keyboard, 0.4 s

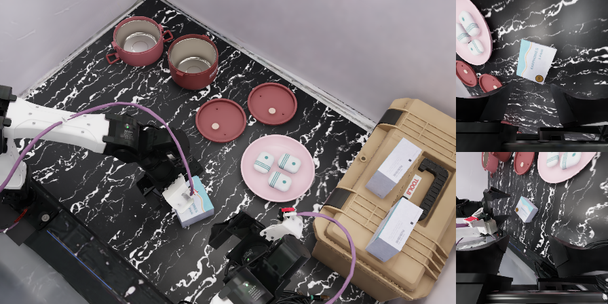R 41 947 278, -15 59 79, 74 60 -31, 92. L -95 1027 440, 45 88 -16, -74 27 -61, 92. Camera 1131, 3 89 45, 100 -3 0

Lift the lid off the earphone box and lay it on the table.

R> f1 w1 L> d13 f9 s10 i1 e6 j3
